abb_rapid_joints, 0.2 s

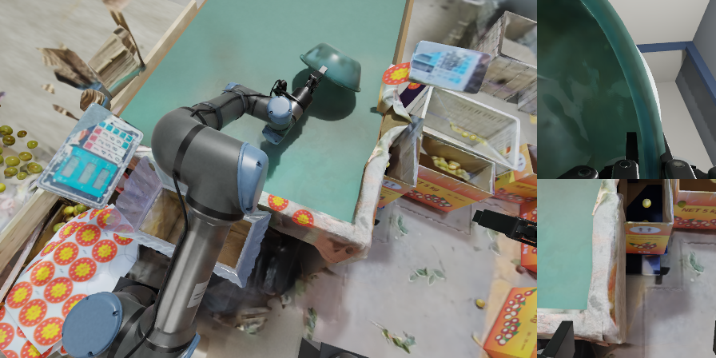R joints -73 -54 -111 -76 82 16, 377 -367 826, 49 1 -87, -3 -100 -2, 87. L joints -97 -146 -68 -132 -77 89, 920 -8 555, 91 -34 24, -25 4 97, 12. Camera 146 36 1240, 40 3 -91, 28 -95 9
T_ROB_R: MoveAbsJ [-73.1,-54.2,-111.0,-76.1,82.3,16.0], vmax, fine, tool0;
T_ROB_R: g_MoveTo 87.4;
T_ROB_L: MoveAbsJ [-97.4,-145.6,-68.2,-131.7,-77.3,88.8], vmax, fine, tool0;
T_ROB_L: g_MoveTo 12.2;

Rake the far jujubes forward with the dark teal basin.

T_ROB_L: MoveAbsJ [-96.9,-143.2,-71.3,-131.7,-76.9,88.6], vmax, fine, tool0;
T_ROB_L: g_MoveTo 0.0;
